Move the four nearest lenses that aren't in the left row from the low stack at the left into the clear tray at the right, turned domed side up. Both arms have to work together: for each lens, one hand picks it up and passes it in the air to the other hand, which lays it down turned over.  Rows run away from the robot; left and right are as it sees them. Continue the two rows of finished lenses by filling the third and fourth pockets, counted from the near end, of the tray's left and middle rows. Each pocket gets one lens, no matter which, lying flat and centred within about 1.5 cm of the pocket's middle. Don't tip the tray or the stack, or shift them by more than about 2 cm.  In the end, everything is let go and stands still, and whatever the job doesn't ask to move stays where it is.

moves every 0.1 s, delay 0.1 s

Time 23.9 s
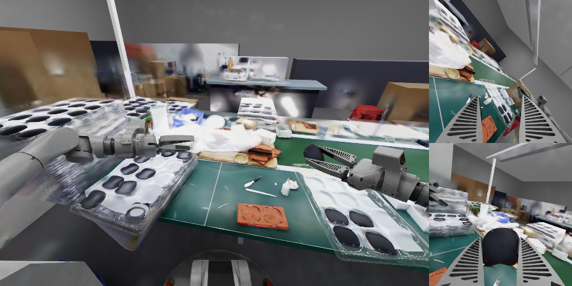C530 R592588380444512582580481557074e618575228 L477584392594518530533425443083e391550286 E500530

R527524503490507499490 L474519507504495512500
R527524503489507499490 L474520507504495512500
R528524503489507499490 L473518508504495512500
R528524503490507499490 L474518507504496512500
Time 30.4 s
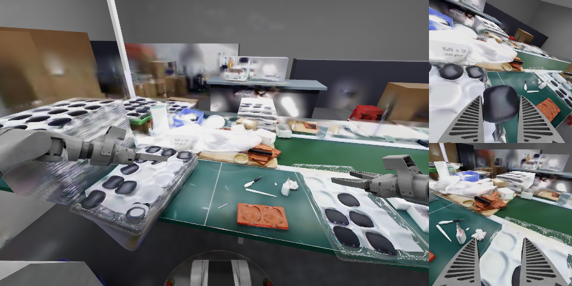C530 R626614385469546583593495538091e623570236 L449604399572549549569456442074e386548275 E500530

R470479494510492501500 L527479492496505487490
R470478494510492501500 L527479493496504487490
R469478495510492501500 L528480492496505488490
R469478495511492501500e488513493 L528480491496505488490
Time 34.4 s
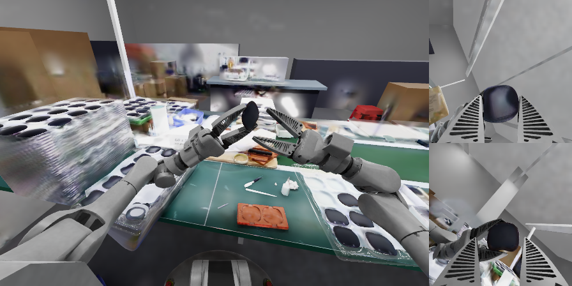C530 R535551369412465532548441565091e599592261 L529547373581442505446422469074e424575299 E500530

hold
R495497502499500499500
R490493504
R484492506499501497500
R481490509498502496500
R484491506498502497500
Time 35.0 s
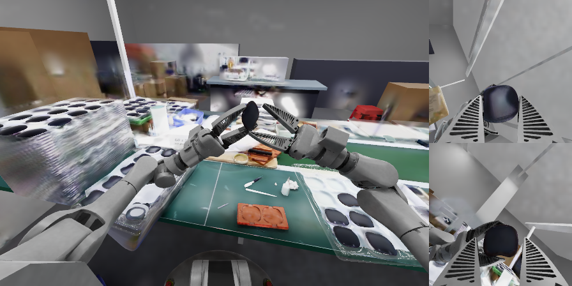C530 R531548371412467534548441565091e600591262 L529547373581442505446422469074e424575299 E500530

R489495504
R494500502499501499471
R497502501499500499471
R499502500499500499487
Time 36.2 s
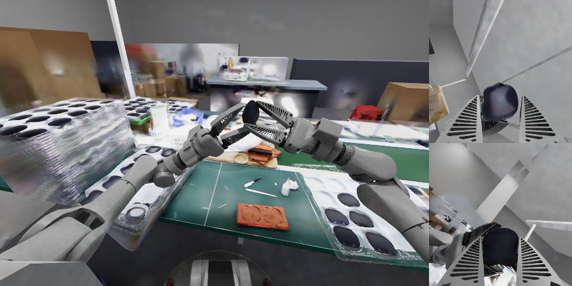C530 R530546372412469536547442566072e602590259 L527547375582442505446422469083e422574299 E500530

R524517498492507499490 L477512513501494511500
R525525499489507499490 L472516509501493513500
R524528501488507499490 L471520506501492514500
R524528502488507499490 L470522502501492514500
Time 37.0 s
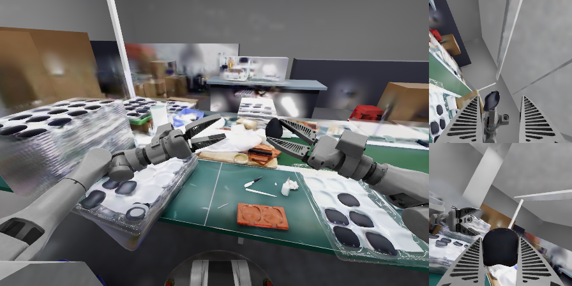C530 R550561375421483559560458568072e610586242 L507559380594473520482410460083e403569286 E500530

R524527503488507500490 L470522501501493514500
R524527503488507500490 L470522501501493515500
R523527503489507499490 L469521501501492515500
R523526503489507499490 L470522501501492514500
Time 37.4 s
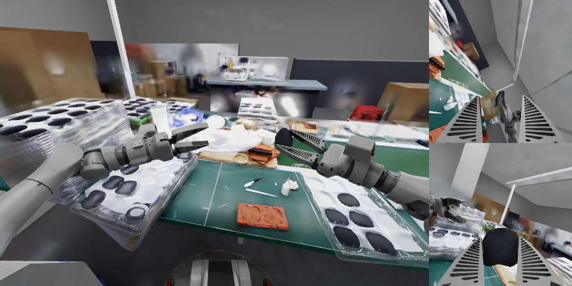C530 R561571378429494570568469566072e612582234 L493568380595494532508410458083e393563276 E500530

R524526503489507499490 L471523500500493514500
R524526503488507499490 L470522500500493514500
R524526503488507500490 L470522501501492514500
R523526502489507500490 L470522500501492514500
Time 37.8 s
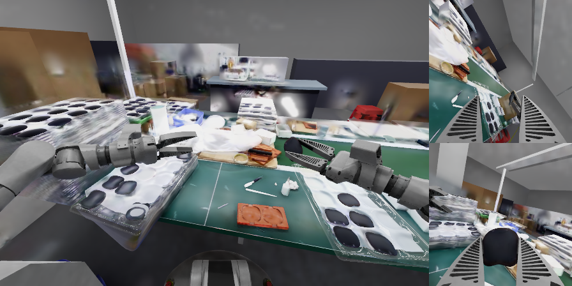C530 R572581380437506577575479563072e615579230 L480576381590511542530414458083e387557267 E500530

R524526503489507499490 L471523499500493514500
R524525503489507499490 L471523499500493514500
R524525503489507499490e502497497 L470522500501492514500
R524525503489507499490e502498499 L471523499500493514500
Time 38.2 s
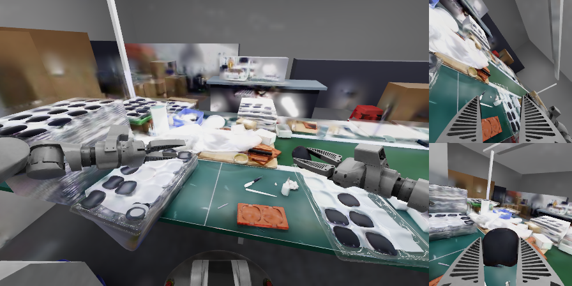C530 R582590382445519582581487557072e617577229 L468583382581527552551423462083e383552258 E500530

R524524504489508500490 L471525499500493515500
R524522504490508500490 L470523500501493515500
R524524503489507499490 L471523499500493514500
R525524503489507499490 L471523499500492514500
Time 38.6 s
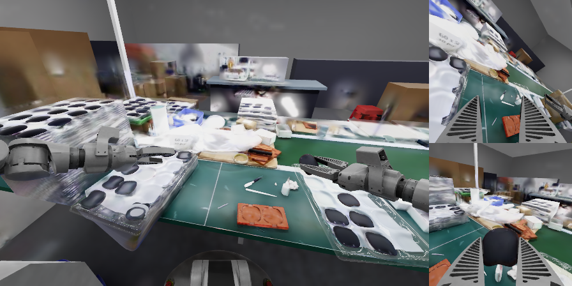C530 R592600384455532583587495549072e618575230 L456592382568543559569435467083e382549251 E500530

R526524504489507499490 L471522500501492514500
R527522505490508499490 L472522499501493513500
R527521506490508499490 L471521499500493513500
R526521506490507499490 L471520500500493513500
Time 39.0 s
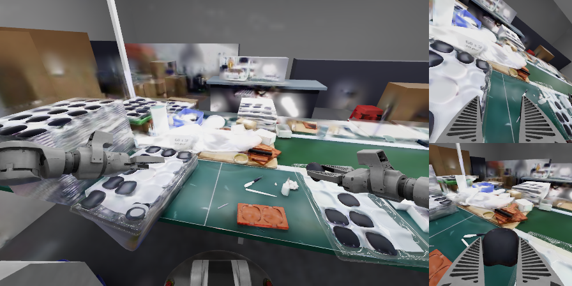C530 R603610386464545582592501539072e621573234 L443601382552554566584451475083e382549245 E500530

R526521506490507499490 L471519501501493514500
R526521506490507499490 L470518501502492514500e503508489
R526521505489507499490 L471517501502492513500e503509490
R525521506490508499490e502500524 L471517501501493513500
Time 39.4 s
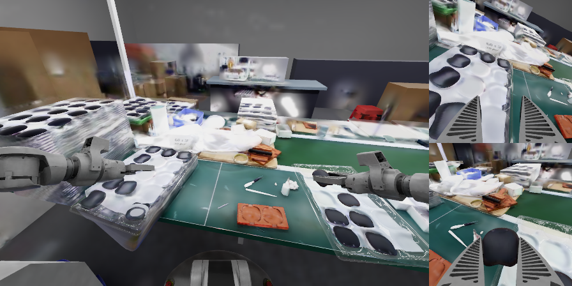C530 R613620388473558577595506530072e623571241 L431609383532562572594469484083e382550242 E500530

R525521506490508499490e500502525 L470517501501493514500
R520521506491507499490 L473516501501493513500
R516517506493506499490 L478513500501494510500
R512513505495505499490 L482510501501495508500
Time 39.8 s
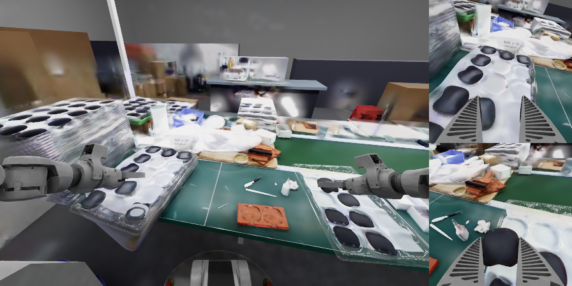C530 R621630389481568571598508519072e623572250 L420615383514565575599487493083e383552240 E500530

R508511504495504500490 L486508501501496506500
R505510502496503500490 L488505501501497505500e502507499
R504507502497503499490 L490504501501498504500
R502507501497502500490 L493503501501498504500
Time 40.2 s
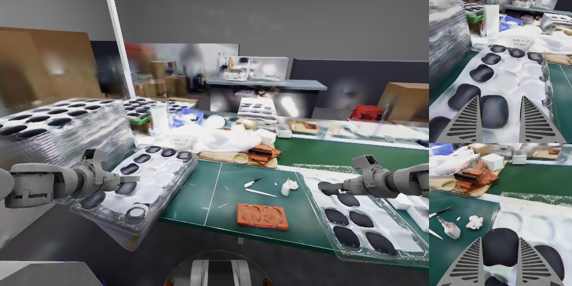C530 R624635390485572568599508514072e623572254 L415619383506565575600494497083e383553240 E500530

R501506501498502500490 L494502501501498503500
R502504501498502500490 L495499502501499502500
R500506500 L494500501501499502500
R500506501498501500490 L494501501500498503500
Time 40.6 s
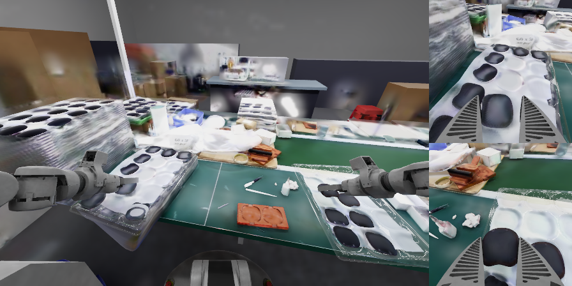C530 R624638390486574565599508511072e622573257 L413620383503565576600498499083e383554240 E500530

R500506500 L494502501500498503500
R501502501499501500490 L497498502
L498498501
L499498501
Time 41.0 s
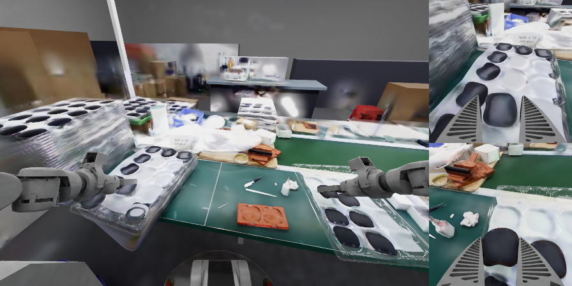C530 R624639391487576564599508510072e622573258 L411621383500566575600500500083e383554240 E500530

L499497501
R499501499 L499498501
L499498501
L499498501
hold
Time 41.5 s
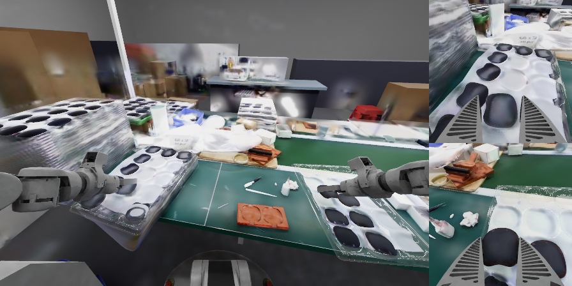C530 R624639390487576564599508510072e621573259 L411621383499565576600501501083e384554240 E500530

hold
R499504500 L500503500501501500500
R498509500 L500507500501502500500
R500511501 L501513499
R503511502 L500516498
R502510502 L500514499
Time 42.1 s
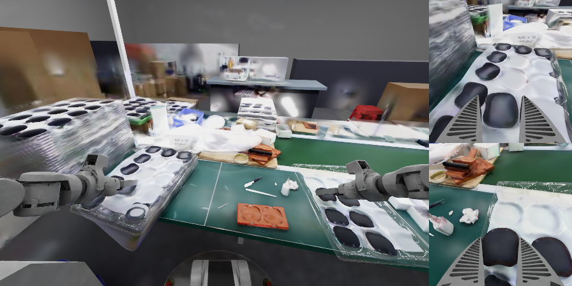C530 R623644390487576563599509510072e621574258 L411623384500564576600501499083e384554240 E500530

R502509502 L500512499
R502505502 L500508499
R502502502 L500505499
R501500502501500500514 L500504499499500499478
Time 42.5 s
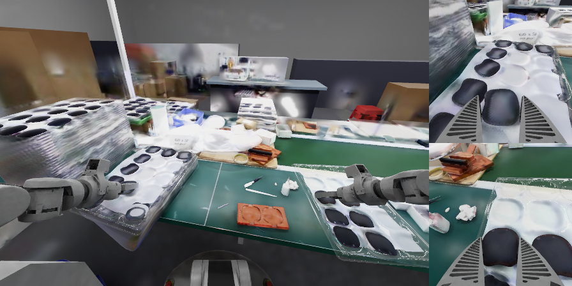C530 R624647390487576563599509510072e620575258 L411627384500564576600501499083e384555240 E500530

R501499502501500500510 L500503499499500499478
R501498502501500499507 L501502499500500500491
R502498502 L502502499500500500491
R502498502 L501501499500500500491
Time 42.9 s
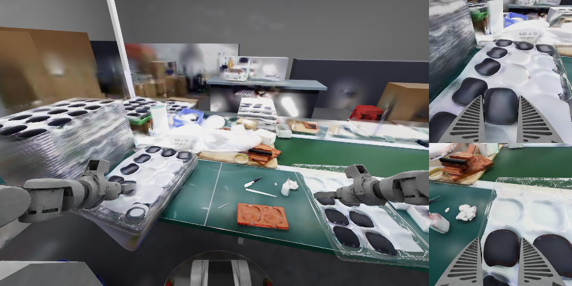C530 R623648390487576564599509509080e620575258 L411628384500565576600501499071e384555240 E500530

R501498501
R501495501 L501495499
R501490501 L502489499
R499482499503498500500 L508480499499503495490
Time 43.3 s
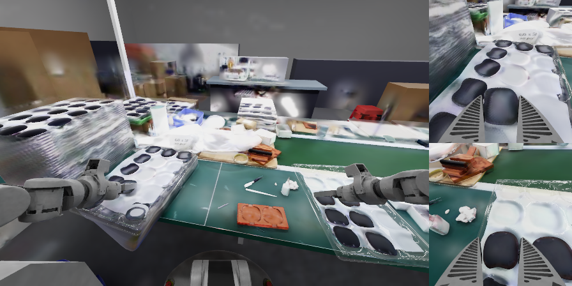C530 R624645391488575565599508510080e620575257 L411625384500564577600501499071e384554240 E500530

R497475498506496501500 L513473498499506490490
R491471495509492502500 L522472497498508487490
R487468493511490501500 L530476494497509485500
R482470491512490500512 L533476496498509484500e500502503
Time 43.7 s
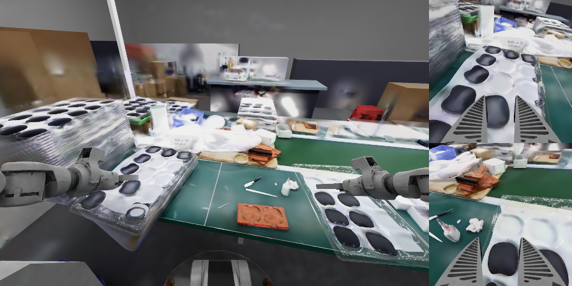C530 R622630392480565573598507520080e622573251 L421614383521564574598482489058e383552239 E500530

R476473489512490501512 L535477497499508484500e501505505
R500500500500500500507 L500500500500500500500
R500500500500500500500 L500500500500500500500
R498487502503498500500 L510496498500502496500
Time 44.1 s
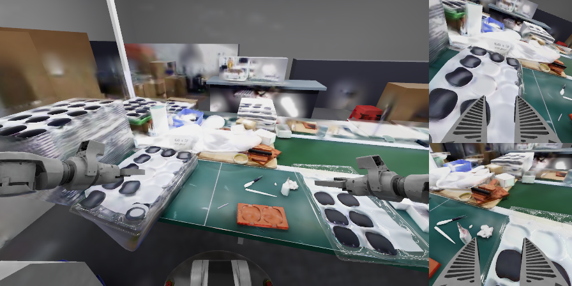C530 R619624391476559577596506526091e623572245 L427610382531562572595472484059e383552240 E500530

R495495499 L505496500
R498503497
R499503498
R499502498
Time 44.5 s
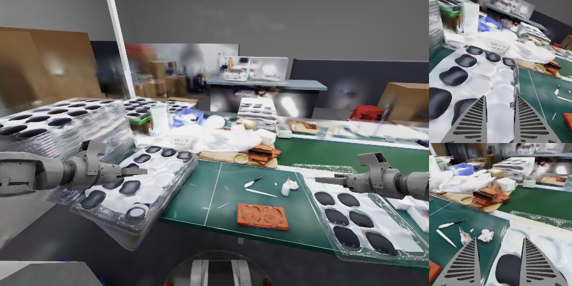C530 R618622391475558578596505527091e623571244 L429609382533561572594470483059e383552240 E500530

R499502499
hold
hold
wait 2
L496497500500499501525
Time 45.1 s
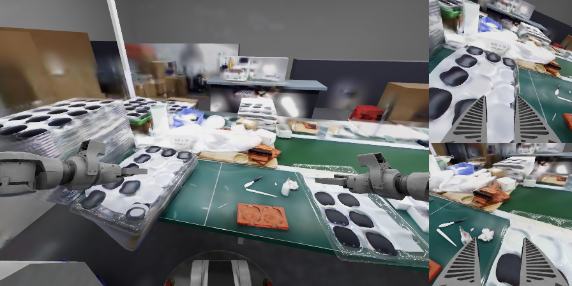C530 R618623391474558578596505528091e623571244 L429609382533561572594470483059e383552240 E500530

L493493501500499502525
L486494502500496506512
L478496504500494511500
L481507503501494512500
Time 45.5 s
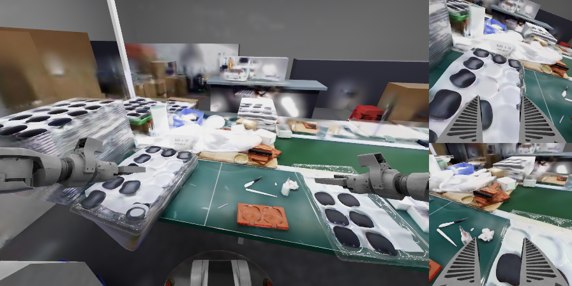C530 R618623391474558577596505528091e623571244 L422608383523564573597479489082e383552240 E500530

L488514502501495511500
L492516501501495509500
L495508502501497505500
L498507501501497503500
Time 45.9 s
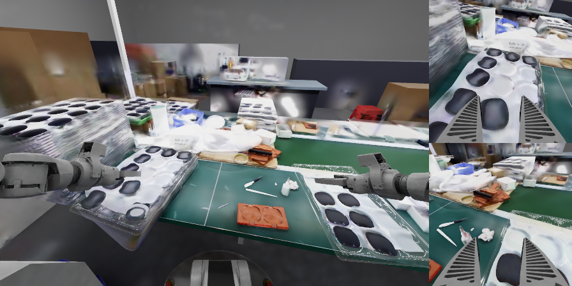C530 R618623391474558577596505528091e623571244 L418613384510566575599491495082e383553241 E500530

L496508501501497504500
L498507502500498504500
L498505502500498504500
L498503502501498503500e502507502
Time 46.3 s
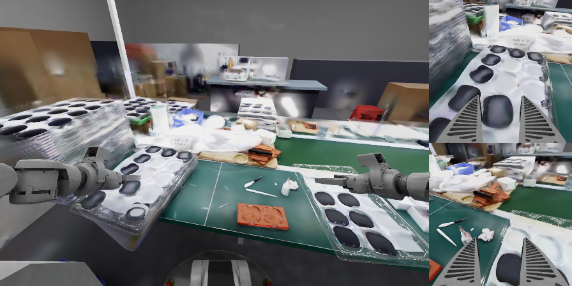C530 R618623391474558577596505528091e623571244 L416617384503566575600497498082e383554242 E500530

L499501502e502506500
L500503501501499501500
L499505500500499502500
L500504500
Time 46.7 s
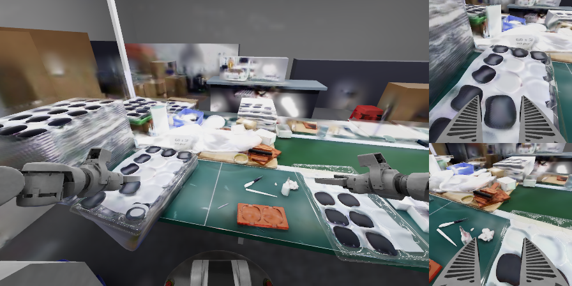C530 R618623391474558577596505528091e623571244 L415619384501566575600499500082e384556242 E500530

hold
hold
hold
hold
hold
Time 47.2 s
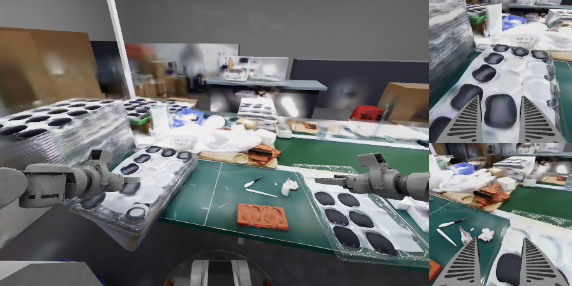C530 R618623391474558577596505528091e623571244 L415619384500566575600500500082e384556242 E500530

hold
L500508501501499501500
L501516501
L501517500
L500514500
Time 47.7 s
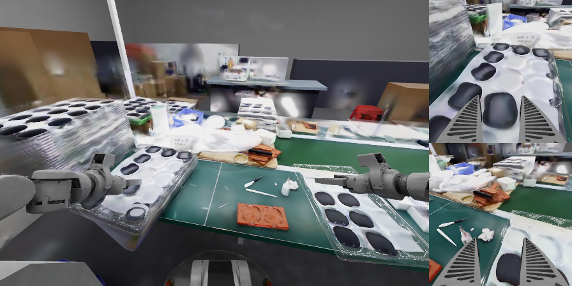C530 R618623391474558577596505528091e623571244 L415624385499565576600501501082e385557243 E500530

L500512499
L500511499
L500508499
L500505500
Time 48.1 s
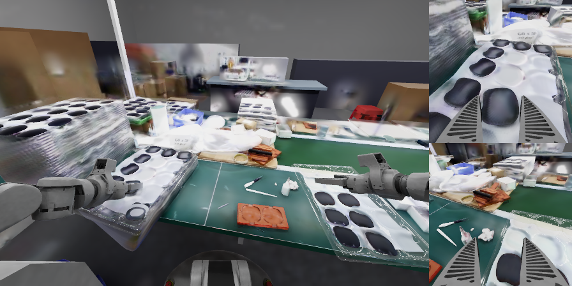C530 R618623391474558577596505528091e623571244 L415628385499565576600501501082e385559242 E500530

L500502500500500500479
L499500500500500500479
L500499500500500500488
L500499500500500500488
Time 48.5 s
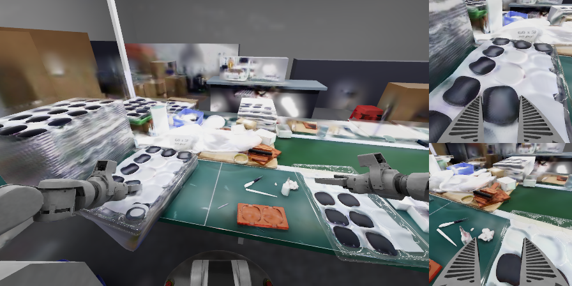C530 R618623391474558577596505528091e623572244 L416629384499565576600501501075e385559242 E500530

L500500500500500500488
R498498499501500500500 L500494500
R496496499502499500500 L500488500
R492492497504497500500 L507479499500503495490
R487489495506496501500 L513473498499506490490
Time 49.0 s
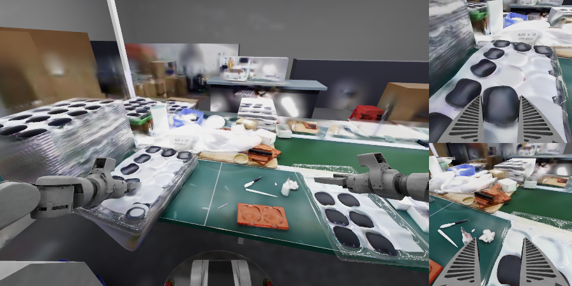C530 R616621391473556578596505529091e623572243 L416625385500565576600499501075e385558242 E500530

R482487494507495501500 L521475495498507487490
R479486493508494501500 L524479495498508487490e499499498
R484489494506495501500 L519485496499506490490e500501499
R482487493507495501500 L524484497499506488490
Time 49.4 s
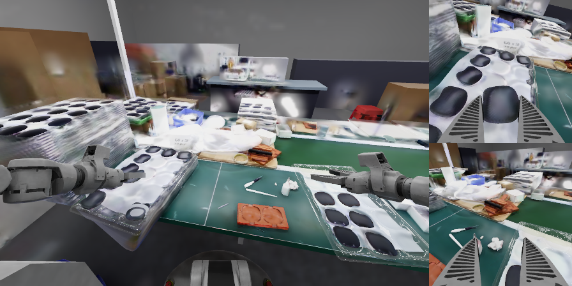C530 R609615389466547582593502537091e621574237 L424613384520563575598481490075e384555241 E500530

R477480492510493500500 L533480496498508485490
R473479491511492501500 L535477496498509484490
R473479491511492501500 L535477497499509484490
R473478492512492501500 L536477497499509484490
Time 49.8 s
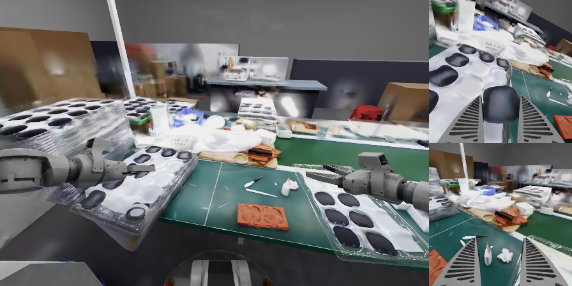C530 R600607387458535584589497546091e619576233 L437606383540559570590461481074e384555243 E500530

R473478491512492502500e487511492 L537477496499509484490
R473479491511492502500 L536476497499509483490e502505514
R474477493511492501500 L536476496499509483490e502506516
R474475494512492501500 L536474497499509483490
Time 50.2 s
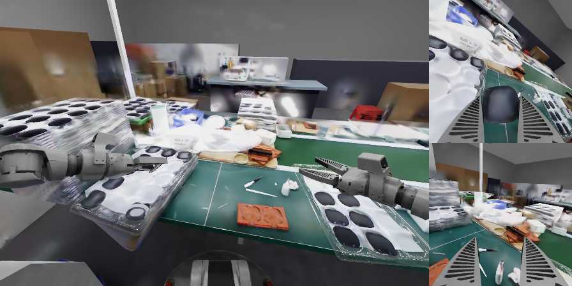C530 R587597382446519582582489557091e614580230 L454596381564546562573439469074e384556248 E500530

R475475494512493501500 L536474497499509483490
R475475494512493501500 L535473498499509483490
R475475494512492501500 L536473498499509483490
R476475494512492501500 L536472498500509483490
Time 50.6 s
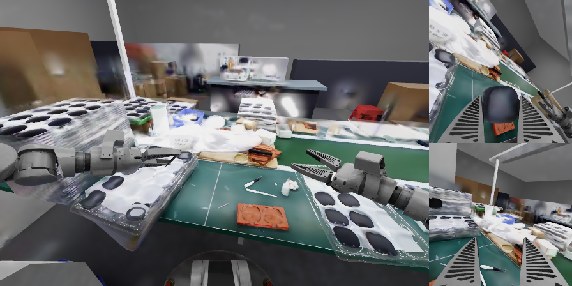C530 R576588379436505577575480563091e611583231 L470587379581529551551422463074e386558256 E500530

R476475494512492501500 L536471498500509483490
R475475494512493501500e487513513 L536472498499509483490
R475474495512493501500e487513515 L536471498499509483490
R475474495512492502500 L536470497500509483490
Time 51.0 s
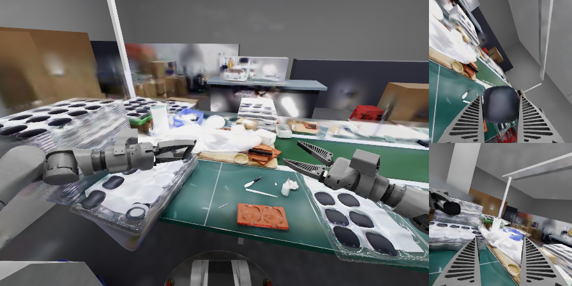C530 R564579376428492569568471568091e607587236 L485577378592509539526412459074e390563265 E500530

R476474495512492502500 L536471497500509482490e514510526
R476473495513493501500 L536473497499509483490e516510527
R476473494513493501500 L533471500500508483490
R475474494512492501500 L536470498500509482490
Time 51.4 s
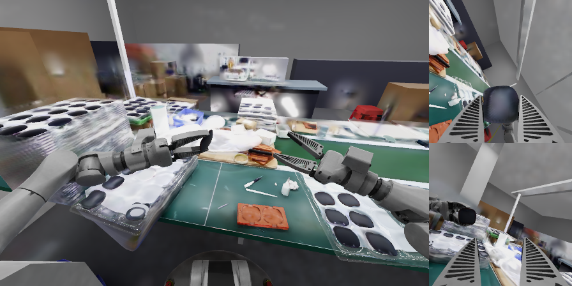C530 R555570373421482559561461569091e603590242 L498568376595489529502409459074e395567275 E500530

R476474495512492501500 L537472498499509483490
R477473495512493501500 L536471498499509483490
R477473495512493502500 L537472496499509483490
R481478496510494502500 L532475497499508485490
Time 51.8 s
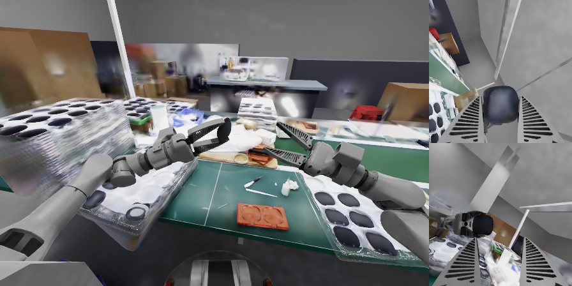C530 R543561370415472544552449569091e599593252 L514557375592464516471412462074e407573287 E500530

R488482498507496501500 L525480499500506487490
R492486498505497501500e506496510 L519484500500505490490
R494490498504498501500e509495506 L514488500500503494490e512497514
R498492500503499501500 L511490500500502495490
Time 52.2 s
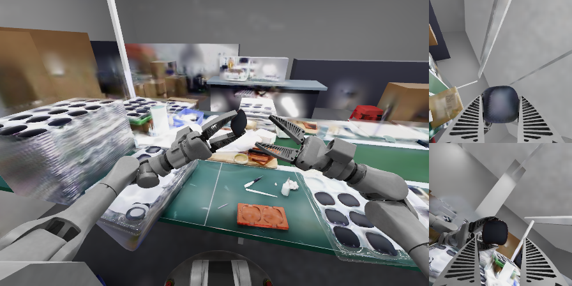C530 R538556369413468537549445567091e598593257 L522552374587452509458416466074e415575294 E500530

R498492500503499501500 L508491500500502495490
R498493500 L508492500500502495490
R498494500502499501500e507496504 L507494500500502496490
R497495499e508495504 L507495500500502497490
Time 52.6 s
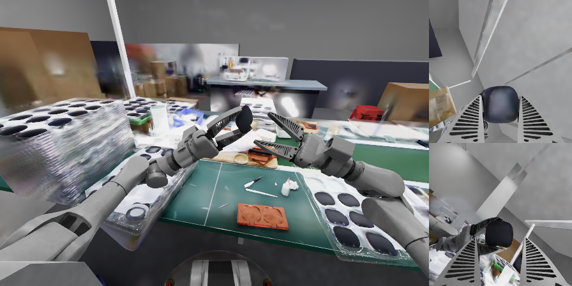C530 R536554368412466534548443566091e599592259 L526549374584446507451419467074e419574297 E500530

R501495501 L505495500
R500495500501499501500 L505495499500501498490
R499494499502499501500 L506496499500501497490
R500494500 L505497500
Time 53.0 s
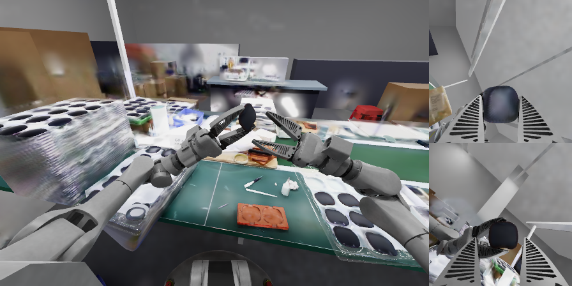C530 R535553368412466532547441566091e601591260 L528547373582443506447421468074e421574299 E500530

R500497500e506496502 L503498500
Re506496501
R503497501
R503497502
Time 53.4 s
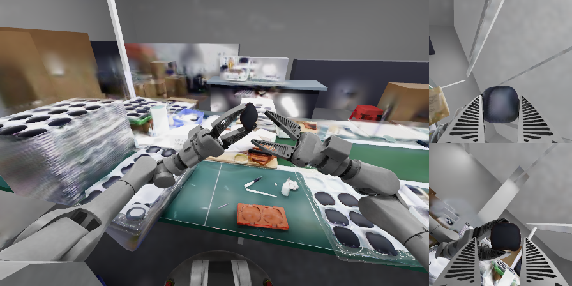C530 R534553368412466532547441566091e602591260 L528547374582442505447421468074e422574300 E500530

R503497502
R502498501
hold
hold
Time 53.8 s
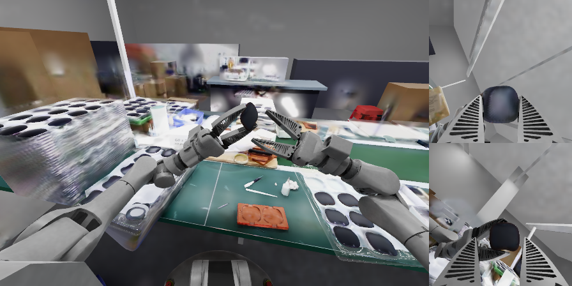C530 R535552368412465532548441566091e602590260 L529547374582443505447421468074e422574300 E500530

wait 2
R496496503
R491493505500501499500
R483491507499502498500
R480489509498503497500
R484492506498502497500
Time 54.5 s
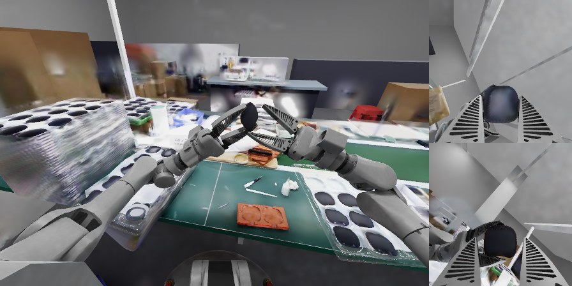C530 R530547371413466535549441564091e602590261 L529547374582443505447421468074e422574300 E500530

R489496504
R494501502499501499471
R497502501499501499471
R499502500499500500487
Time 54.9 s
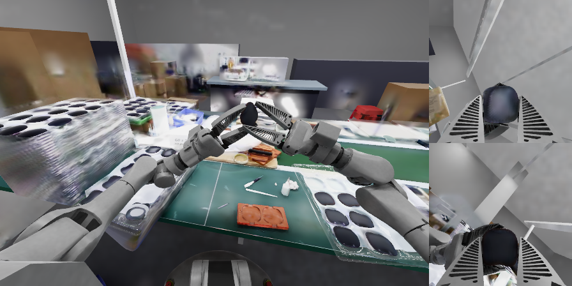C530 R527546372413468537549441564073e603590260 L528547374581442506447422468074e422574300 E500530

R499502501499500500490
R500502501499500500490
R500502501499500500490
R499502501 L500501499500501500514
R499502501 L500501499500501500512
